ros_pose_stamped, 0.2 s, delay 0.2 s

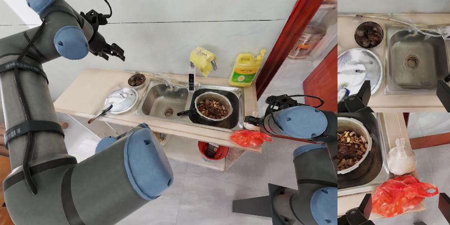R 273 -234 1005, 50 -9 -86, -17 -99 1, 87. L 370 454 1232, 47 -2 -88, 0 -100 2, 87. Camera -106 9 1573, 52 26 -81, 27 -95 -13
right_pose: {position: {x: 0.2734, y: -0.2345, z: 1.0048}, orientation: {x: 0.962, y: -0.081, z: 0.261, w: 0.026}}
right_gripper: {position: 0.0870}
left_pose: {position: {x: 0.3696, y: 0.4537, z: 1.2322}, orientation: {x: 0.970, y: 0.000, z: 0.242, w: 0.009}}
left_gripper: {position: 0.0869}

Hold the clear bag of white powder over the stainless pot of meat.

right_pose: {position: {x: 0.2845, y: -0.2419, z: 1.0155}, orientation: {x: 0.961, y: -0.082, z: 0.262, w: 0.025}}
right_gripper: {position: 0.0874}
left_gripper: {position: 0.0876}
